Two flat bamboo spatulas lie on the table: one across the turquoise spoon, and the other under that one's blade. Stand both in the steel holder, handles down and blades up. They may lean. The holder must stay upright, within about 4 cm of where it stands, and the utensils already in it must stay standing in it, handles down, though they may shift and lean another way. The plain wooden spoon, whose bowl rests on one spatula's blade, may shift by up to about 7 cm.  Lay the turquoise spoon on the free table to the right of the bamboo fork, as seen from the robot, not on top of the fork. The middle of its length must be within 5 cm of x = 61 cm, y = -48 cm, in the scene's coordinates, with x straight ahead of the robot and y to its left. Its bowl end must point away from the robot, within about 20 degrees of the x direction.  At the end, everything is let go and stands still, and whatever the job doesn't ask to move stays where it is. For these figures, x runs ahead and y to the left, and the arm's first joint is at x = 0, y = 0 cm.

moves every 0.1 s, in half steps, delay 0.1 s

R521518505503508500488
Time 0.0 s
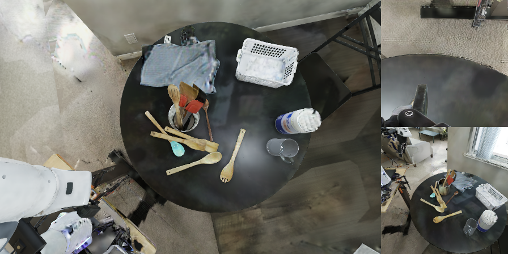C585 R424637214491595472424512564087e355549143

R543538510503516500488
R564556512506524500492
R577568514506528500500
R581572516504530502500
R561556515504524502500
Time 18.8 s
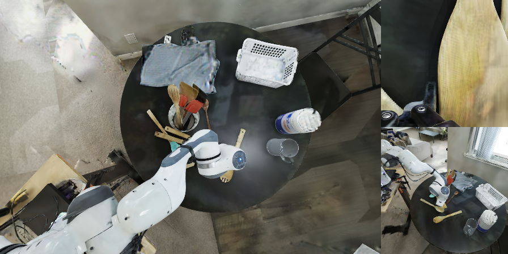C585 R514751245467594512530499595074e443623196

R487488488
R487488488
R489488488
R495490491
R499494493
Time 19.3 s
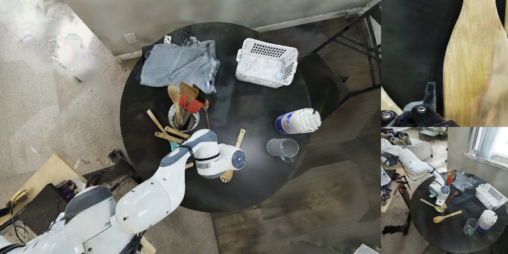C585 R512750244466593511530500595074e443622197

R502498496
R503502497
R506506500
R507506502
R507506502
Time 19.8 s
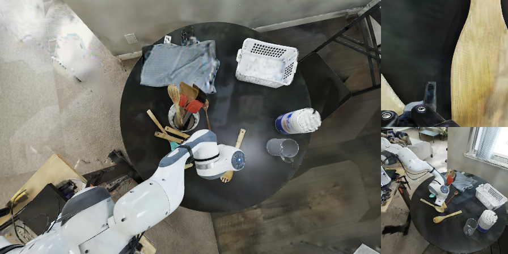C585 R512749243466593510530501595074e443619197

R505506503
R504506502
R503506503
R501504501
R501504501
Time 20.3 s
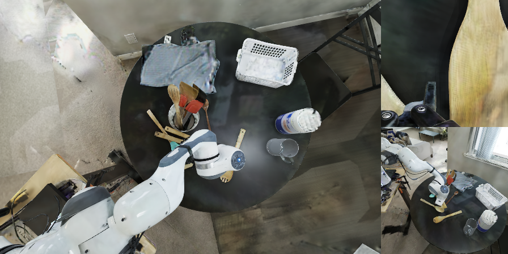C585 R512749243467594510530501595074e443619197

R503504500
R503504500
R503504500
R503504500
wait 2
R504500502
R504500502
hold
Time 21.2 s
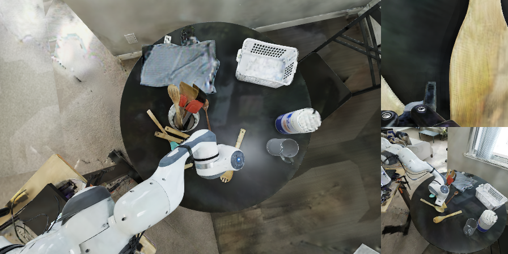C585 R512750243467594510530501595074e443620197

hold
hold
hold
hold
hold
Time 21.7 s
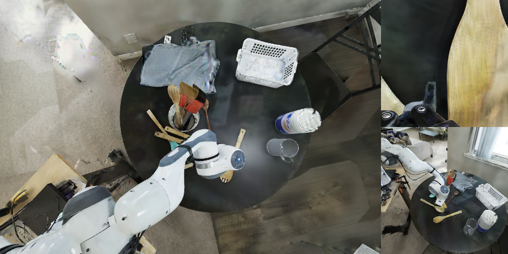C585 R513750243467594510530500595074e443620197

hold
R497498500500500500460
R497498500500500500460
R497498500500500500460
R497498500500500500460
R497498500500500500460
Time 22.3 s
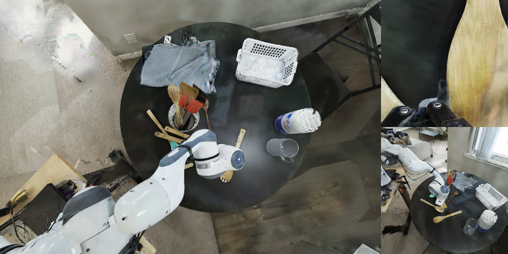C585 R513750243467594510530500595057e443620197

R497498500500500500460
R497498500500500500460
hold
hold
hold
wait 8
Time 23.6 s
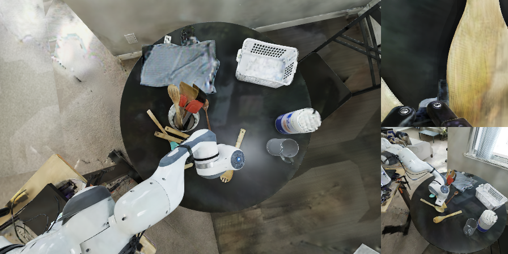C585 R512750243467594510530501595057e443620197

hold
hold
hold
hold
R503476495
R503454489
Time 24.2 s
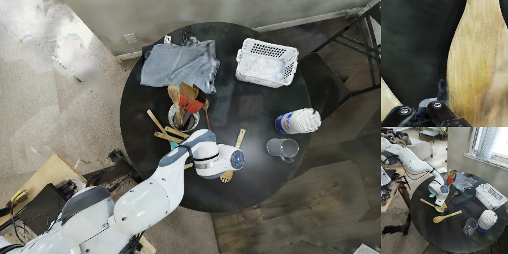C585 R512750243467594510530500595057e442619197

R505420479
R506392471
R509366465500494497490
R508350464500488494490
R504342472501478489490
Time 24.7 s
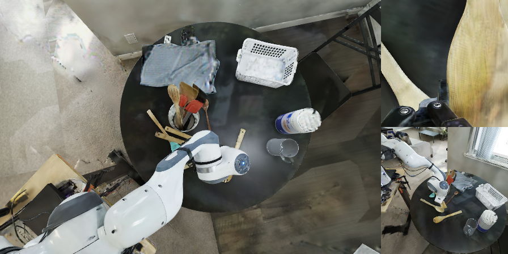C585 R516735242471595510530499595057e441608195

R504338480501470483490
R501342489499464477490
R499346496497460473490
R497356508498458467490
R496366517498458467490
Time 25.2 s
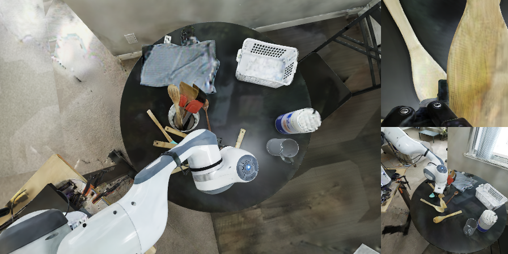C585 R520706241483598507512495599057e433587193

R497378532501456467490
R497388542505456469490
R501398558507456469490
R503408567510456469490
R502416578513456470490
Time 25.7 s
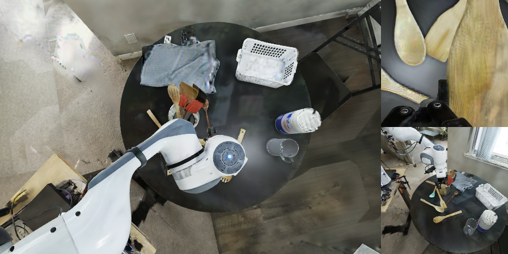C585 R519683250501600507484493599057e421573192

R500424588516456470490
R500430594517456471490
R500434596517458471490
R499440592517460471490
R498444588517462471490
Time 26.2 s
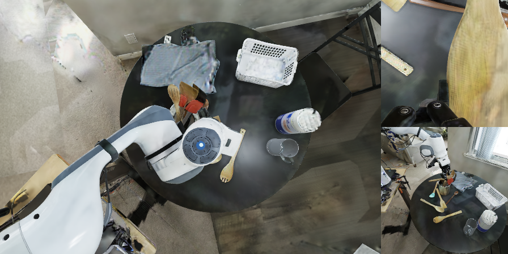C585 R518669268517597520458489590057e415567191

R499458565513470478490
R493456565514472477490
R490452570516470473490
R483448577517466468490
R476446578517464468490
